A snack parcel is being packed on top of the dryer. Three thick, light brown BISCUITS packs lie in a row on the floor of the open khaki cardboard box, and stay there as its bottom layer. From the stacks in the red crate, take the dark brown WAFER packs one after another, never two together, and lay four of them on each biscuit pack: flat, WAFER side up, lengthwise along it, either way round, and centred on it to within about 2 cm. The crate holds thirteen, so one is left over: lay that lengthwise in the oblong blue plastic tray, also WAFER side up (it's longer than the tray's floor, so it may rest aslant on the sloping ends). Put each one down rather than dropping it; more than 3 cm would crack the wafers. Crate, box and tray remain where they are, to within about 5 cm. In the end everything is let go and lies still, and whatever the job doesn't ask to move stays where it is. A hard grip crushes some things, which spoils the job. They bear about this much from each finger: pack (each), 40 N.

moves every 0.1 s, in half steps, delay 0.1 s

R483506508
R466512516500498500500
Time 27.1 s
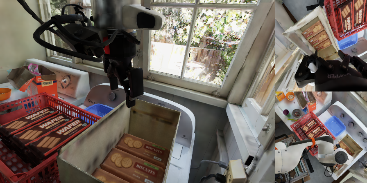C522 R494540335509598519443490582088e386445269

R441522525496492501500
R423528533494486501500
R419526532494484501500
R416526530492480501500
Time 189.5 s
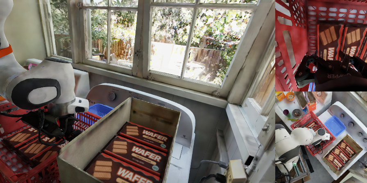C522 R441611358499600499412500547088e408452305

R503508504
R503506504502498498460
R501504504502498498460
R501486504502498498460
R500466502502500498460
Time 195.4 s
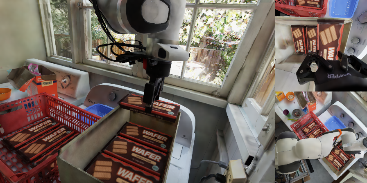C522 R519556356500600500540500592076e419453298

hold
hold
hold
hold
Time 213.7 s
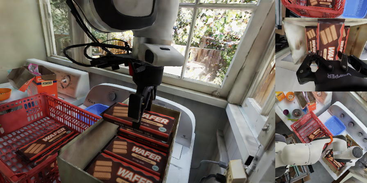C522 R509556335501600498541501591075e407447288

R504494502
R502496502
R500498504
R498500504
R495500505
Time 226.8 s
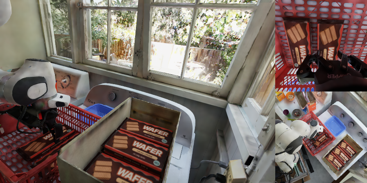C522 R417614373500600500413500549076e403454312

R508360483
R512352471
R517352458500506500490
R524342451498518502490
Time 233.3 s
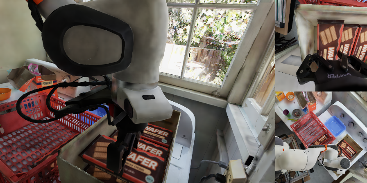C522 R501574314500600499539501592076e405446283

R495566491
R497548494
R499534494
R499524496
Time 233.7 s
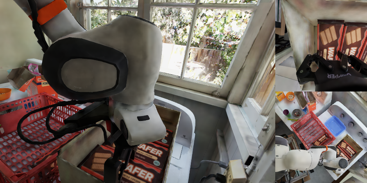C522 R500582313499600499539501592076e409447285

R500518496
R500516496
R500514496
R499514496
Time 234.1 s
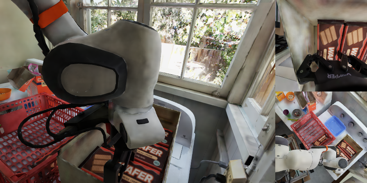C522 R500584313499600499539501592076e410448286

R499514496
R499514496500502498514
R499510496500502500512
R500486500500502500512
R501460504500500500506
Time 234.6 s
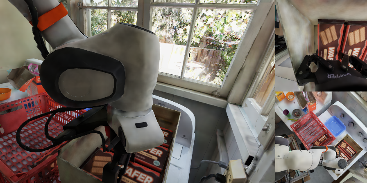C522 R500585313500600500540500592085e410448286

R500416516500496500500
R497376526500492502500
R478350534500478502500
R459340535498464502500
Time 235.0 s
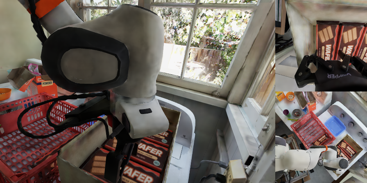C522 R501576315500600501538499593088e405446284

R430356544498454502500
R409374549496450501500
R403410551494452499500
R401438548494456499500
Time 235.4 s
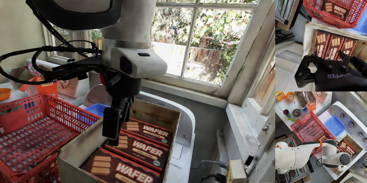C522 R494556324500600503517497598088e392444278

R404460541492460499500
R427476521492472499500
R429484521492472499500
R426488525492470499500
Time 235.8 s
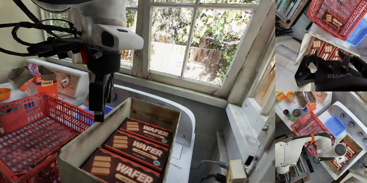C522 R482550332500600503498497600088e383444274

R417490534494466499500
R432490526494474499500
R430496528494474499500
R426502529496472500500
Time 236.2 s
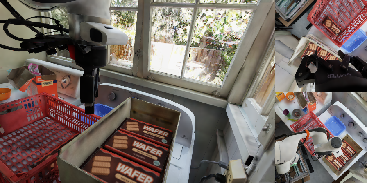C522 R473549339499600502483498599088e380445272

R417508536496468500500
R432506528496476500500
R434518530498474498500
R436528530498472498500
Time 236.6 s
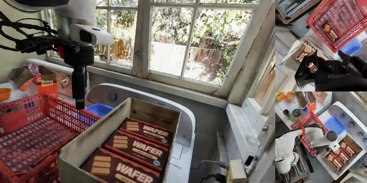C522 R463551344499600500469499595088e378445270

R431540538500468498500
R446532530500476498500
R452542526500474498500
R457554525500472498500
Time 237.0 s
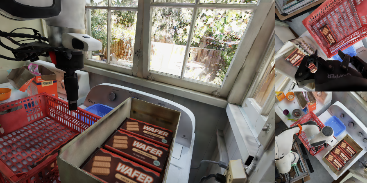C522 R454556350499600500456499590088e377445269

R454568529498468498500
R463558524498476498500
R467566524498474500500
R473572523498472500500
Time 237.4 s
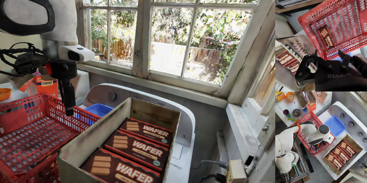C522 R448565353500600500444500583088e380445271

R473584523498468500500
R478568517498476500500
R480574516498474500500
R484578516498470500500
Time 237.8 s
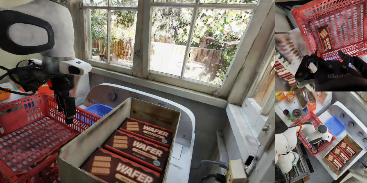C522 R444575355500600500433500574088e385444277

R484588516500466500500
R486572512498474500500
R489576511498474500500
R493580509498472498500
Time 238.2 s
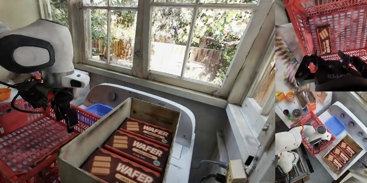C522 R442587357499600501423499564088e391445284

R493586509498470498500
R493576507498474498500
R495570507496482500500
R497560508498486500500
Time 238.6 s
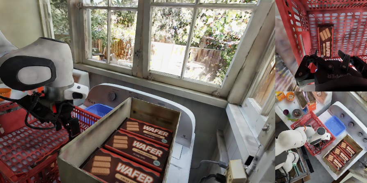C522 R441598357499600501416499555088e398446293

R499552508498490500500
R501544510498492498500
R503536510498494498500
R505524511
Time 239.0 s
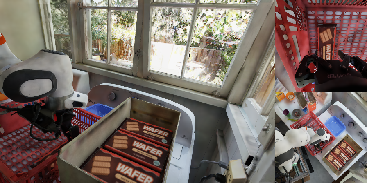C522 R440605357499600501414499551088e403449299

R505520511
R507518509
R505518509
R505520509
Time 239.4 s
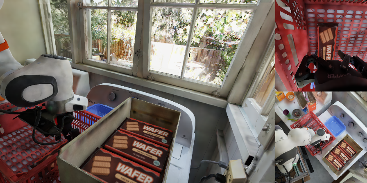C522 R440609357499600501413499550088e406450302

R505522509
R503518510
R503512510
R503506510
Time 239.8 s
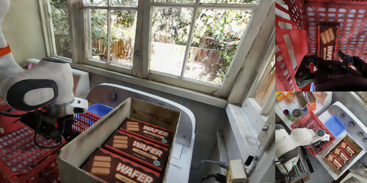C522 R441611357499600501413499549088e407451304

R503502510
R503500510
R501500510
R501502508
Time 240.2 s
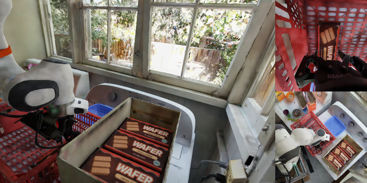C522 R441611357500600500413499549088e408452305

R500502504
hold
hold
hold
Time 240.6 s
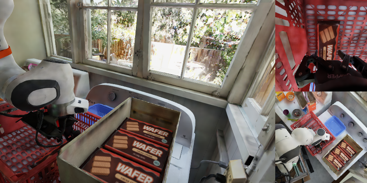C522 R441612358500600500413500550088e408452306

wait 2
R500504500500498500500
R500512500500496500500
R500520500
R502526502
R501526504
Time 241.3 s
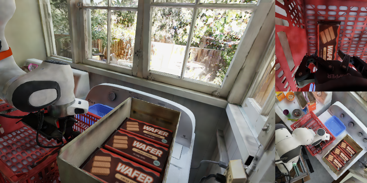C522 R441613358500600499413500549088e409453306

R501526504
R501520504
R501514504
R501508504
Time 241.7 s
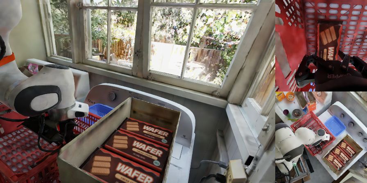C522 R441616358500600499413500549088e411454309

R501504504
R501504504
R501502504
R500504502
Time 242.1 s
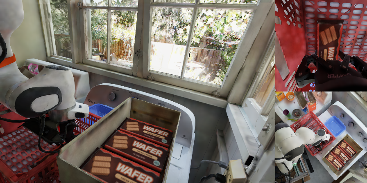C522 R441617358500600499413500549088e411455310

hold
R498502498500500500460
R500500498500500500460
R500480498500500500460
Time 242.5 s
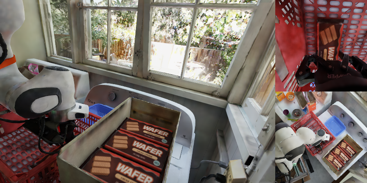C522 R441617358500600500413500549080e412455310

R500462498500500500460
R500420498500500500460
R498380498500500502460
R497342496
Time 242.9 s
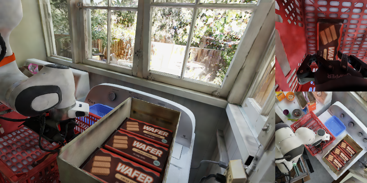C522 R442614359500600500413500549075e409453307

R495320491
R492358487
R490358485502500500490
R488358484500502502490
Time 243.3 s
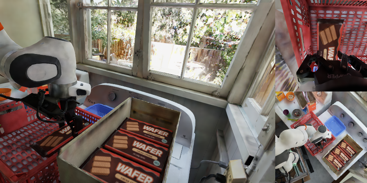C522 R443594361501600500414501550075e397446292

R491360495500518502490
R497358510502532502490
R505370529502546502490
R509386539502552502490
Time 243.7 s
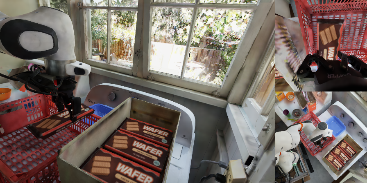C522 R444576361501600500419501558076e388444281

R516408554500554504490
R520424565499556506490
R525442578499556506490
R528458586499556508490
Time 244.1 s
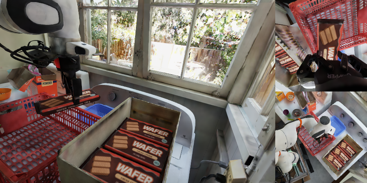C522 R447561369503600501438501578076e385444279

R518478569499540508490
R521488571497538508490
R525494576497542508490
R519494561497534508490
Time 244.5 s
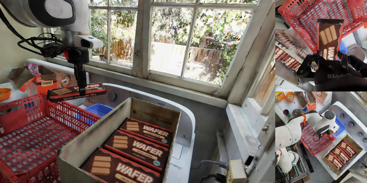C522 R451558379503600501458500591076e390445285

R524496569497536506490
R529498574495540505490
R523498561495532505490
R524504567495536505490
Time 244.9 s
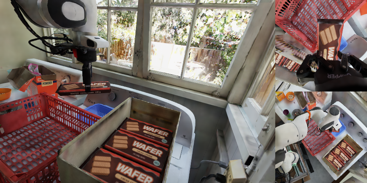C522 R455558388502600502476499597075e396446293

R527512574497540506490
R521510559497532506490
R520522565497536506490
R522530569495540505490
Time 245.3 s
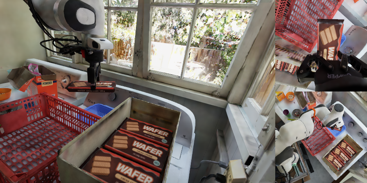C522 R460559397502600502495499600075e403449300

R515524556495532505490
R513538558497534506490
R513550558497540506490
R509540545498532504490
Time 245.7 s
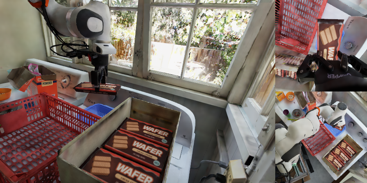C522 R463565405501600501514499599075e409453307

R509552545500534504490
R511564546500538502490
R510554537500532502490
R508566533500524502490
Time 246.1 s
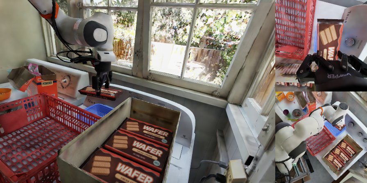C522 R465573410501600500533500594075e413457314

R507574529502520502490
R505580525502516502490
R504564521500512502490
R500558516500506502490
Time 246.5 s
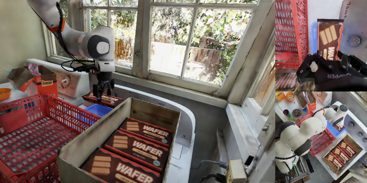C522 R466584413500600500543500590075e417462319

R500546516
R498540514
R499534512
R497528510
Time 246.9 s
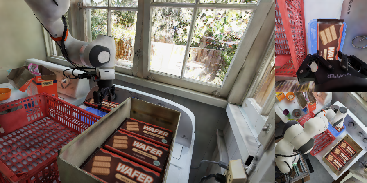C522 R467593413500600499545501590075e419466323

R497518510
R497514508
R497512508
R497512508
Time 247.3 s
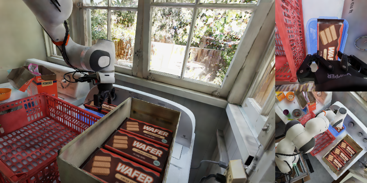C522 R467596414500600499545501590075e420468324

R497516508
R497518508
R497512508
R497506508
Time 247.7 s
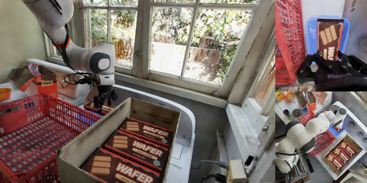C522 R467599414500600499545501590075e421469325

R497500508
R497496508
R497496506
R496498503
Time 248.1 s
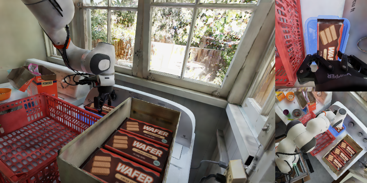C522 R467599414500600500544500590075e421469326

R496500500
R496502500
hold
hold
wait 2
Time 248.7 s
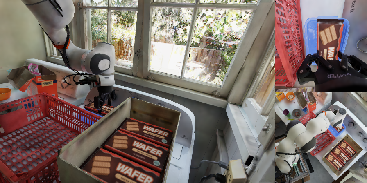C522 R467600415500600500544500590075e421469326

hold
R496502498
R495506495
R495518495
R496530498
R498550500
R501566504
R503566506
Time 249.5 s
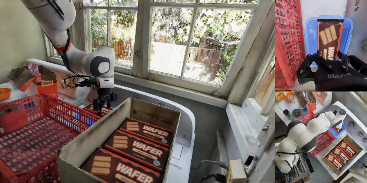C522 R466604414499600498544502590075e422471327

R503560506
R503542504
R505526505
R505512505
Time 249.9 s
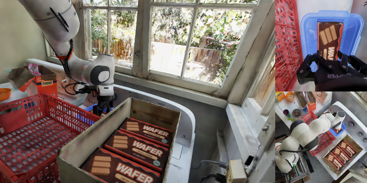C522 R465612413498600498544502590075e424475330

R505506505
R504506502
R504506502
R504506502
R504508502
R504506502502500496514
